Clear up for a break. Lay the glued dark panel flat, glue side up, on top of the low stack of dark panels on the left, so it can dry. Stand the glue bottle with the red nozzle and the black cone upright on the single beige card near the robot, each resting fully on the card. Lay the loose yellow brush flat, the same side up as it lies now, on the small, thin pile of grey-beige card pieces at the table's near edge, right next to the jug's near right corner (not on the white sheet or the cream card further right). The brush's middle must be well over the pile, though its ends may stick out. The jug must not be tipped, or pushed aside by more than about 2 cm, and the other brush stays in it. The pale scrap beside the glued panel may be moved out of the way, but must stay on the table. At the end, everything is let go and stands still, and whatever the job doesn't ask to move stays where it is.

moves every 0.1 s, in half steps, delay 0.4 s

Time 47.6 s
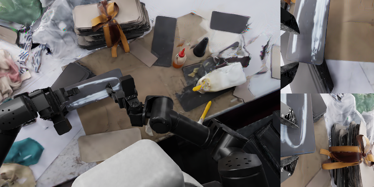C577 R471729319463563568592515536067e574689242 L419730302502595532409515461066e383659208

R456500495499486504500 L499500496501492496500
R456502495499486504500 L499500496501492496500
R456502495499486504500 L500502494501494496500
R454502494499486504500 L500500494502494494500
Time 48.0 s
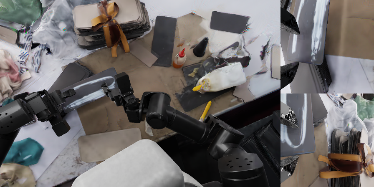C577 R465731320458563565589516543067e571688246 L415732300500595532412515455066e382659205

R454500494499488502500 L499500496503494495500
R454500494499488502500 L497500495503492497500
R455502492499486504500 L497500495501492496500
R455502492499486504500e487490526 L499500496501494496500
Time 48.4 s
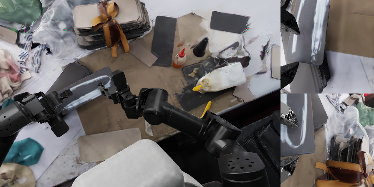C577 R458732322452563562585516550067e568687250 L410733298498595531416515448066e381658202

R463500490499490504500e490490522 L504498499
R464498488499488504500 L504498499503496497500
R461502490497486503500 L502500501503494497500
R457504491498486501500 L501500498503494497500
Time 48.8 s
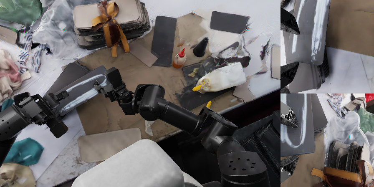C577 R454733324449562559582516555067e565686253 L407734297496595531420515443066e381657199

R455502490499488502500 L496500499503494497500
R453502490499488504500 L496500499501494496500
R453502490499486504500 L496498499501492496500
R453500490499486504500 L496500499503492497500
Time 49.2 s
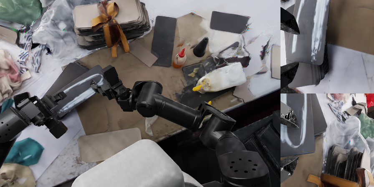C577 R449734325445562556579516559067e563684257 L404736295494595531423515438066e380657197

R462498488499488504500e484486521 L502498501503496497500
R462498488497490503500e486486523 L502498501503496497500
R459502489498488501500 L499498502503494497500
R456502488499486502500 L498500499503494497500
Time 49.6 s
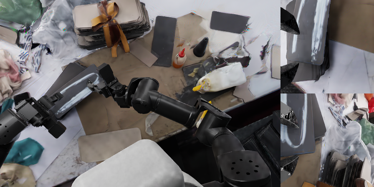C577 R443736326442562553575516564067e559683260 L400737294492595530427515433066e380657196

R455500490499486504500 L498500501503494497500
R455500490499486504500 L498498501503492497500
R455500490499488504500 L498498501503492497500
R454500488499488502500 L496500499501492496500
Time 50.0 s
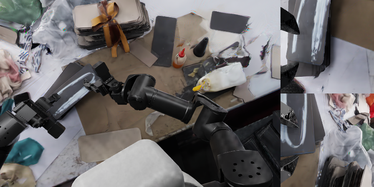C577 R438737327439562549571516568067e556680264 L397738293490595530431515430066e379656194

R460500485499488502500e478482519 L499498502501496496500
R460498485497488503500e478482521 L497500503503494497500
R458504485498486501500 L497502503503494497500
R456504486499488502500 L498502501503494497500
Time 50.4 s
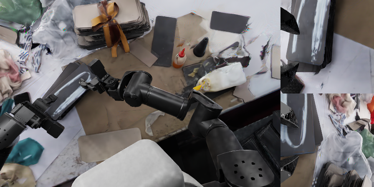C577 R433738329436561545567516573067e551678267 L394739292488595530436515425066e379656193

R454502486499488504500 L495502503503492497500
R454504486497486503500 L495502503503492497500
R456504486499486504500 L495502505503492497500
R462500486499490502500 L498500506503494497500
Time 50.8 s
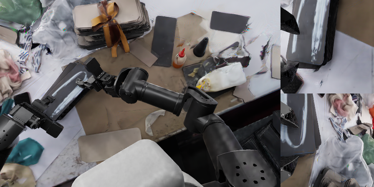C577 R428739330433562542562516577067e547675270 L391741290487595529439515422066e379656192

R472510482498492501500e476486506 L504508507
R475518483499494502500e478488505 L508518508
R482514481499494502500 L511514507
R489502487498494501500 L505502497
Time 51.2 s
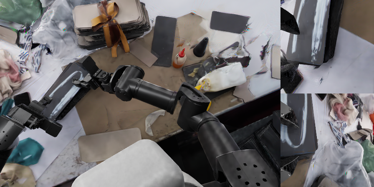C577 R422741331430561537557516580067e541673271 L388742289485595528445515418066e379656191

R495494497497496503500 L500498492
R499494502 L495496486
R506496510 L494496484
R509492515 L490494483
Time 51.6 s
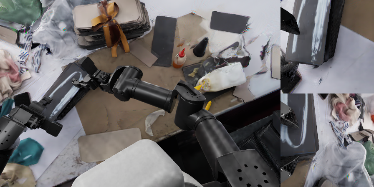C577 R421744331430561537556516581067e538671272 L387745289485595528446516418066e380657191

R512490518 L489490487
R516468508501502498500 L492474492
R520448501501504498500e541486523 L497462495
R540434496503508497504e564488523 L492448492
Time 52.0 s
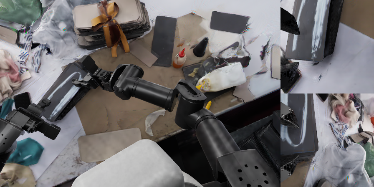C577 R421744331428561535554517582065e539670273 L386745287486595529445517418065e378654188

R567438491503512490500 L488442484
R574436486503514490507 L479436478
R572432486502516492505 L479436476
R572436486503516490507 L479434476
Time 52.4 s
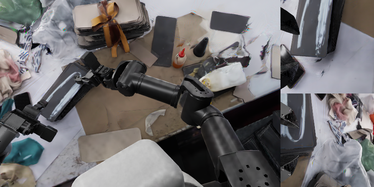C577 R426737333431562537557516580065e545669276 L385740285487595529445518418065e376649186

R574436486503516490505 L480434474
R573434488502516492507 L480434474
R575436489502516492505 L478434473
R575438489503514490507 L481436472
